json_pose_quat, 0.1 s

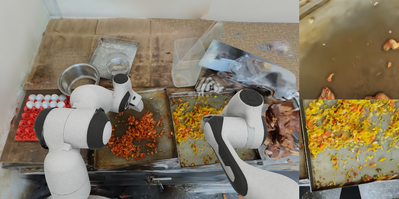R 330 -267 319, 1 1 -100, 0 -100 -1, 78. L 546 181 75, -1 0 -100, -40 -92 0, 10. Camera 2 20 1164, 48 3 -88, 4 -100 -1
{"right": {"position": [0.330, -0.267, 0.319], "rotation": [0.007, -1.000, 0.001, -0.006], "gripper": 0.078}, "left": {"position": [0.546, 0.181, 0.075], "rotation": [0.000, -0.979, 0.202, 0.003], "gripper": 0.010}}

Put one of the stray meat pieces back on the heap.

{"left": {"position": [0.549, 0.181, 0.075], "rotation": [0.001, -0.979, 0.203, 0.000], "gripper": 0.005}}
